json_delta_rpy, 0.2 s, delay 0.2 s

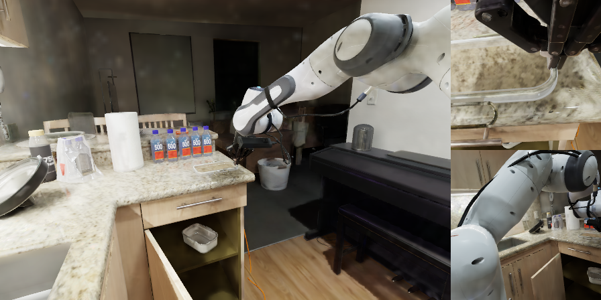R 829 -34 60, 42 6 -91, -9 -99 -10, 3. Camera 9 418 356, 87 -42 -25, -44 -90 -3

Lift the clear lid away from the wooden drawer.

{"arm": {"position": {"x": 1.7, "y": 0.4, "z": -5.4}, "grip": 0.00}}
